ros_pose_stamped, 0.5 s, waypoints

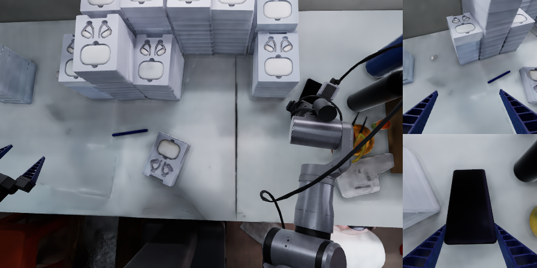R 505 -521 76, 45 -25 -86, -48 -88 1, 78. L 344 305 267, 79 -25 -57, -30 -95 -1, 103. Camera 328 -237 868, 12 9 -99, 2 -100 -9
right_pose: {position: {x: 0.5055, y: -0.5208, z: 0.0765}, orientation: {x: 0.935, y: -0.236, z: 0.257, w: 0.068}}
right_gripper: {position: 0.0778}
left_pose: {position: {x: 0.3437, y: 0.3046, z: 0.2675}, orientation: {x: 0.874, y: -0.138, z: 0.460, w: 0.069}}
left_gripper: {position: 0.1034}

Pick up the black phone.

right_pose: {position: {x: 0.3434, y: -0.4345, z: 0.1088}, orientation: {x: 0.961, y: -0.242, z: 0.126, w: 0.036}}
right_gripper: {position: 0.0370}
